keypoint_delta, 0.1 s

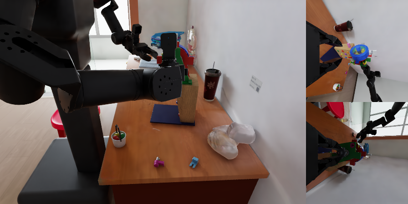R 84 266 699, 16 28 95, 99 -11 -13, 22. L -2 302 985, 63 21 -75, -77 0 -64, 44. Camera 552, 0 51 86, 100 1 0

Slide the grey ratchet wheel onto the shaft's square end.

R502500515507499499493500501 L500500500496500497503500503
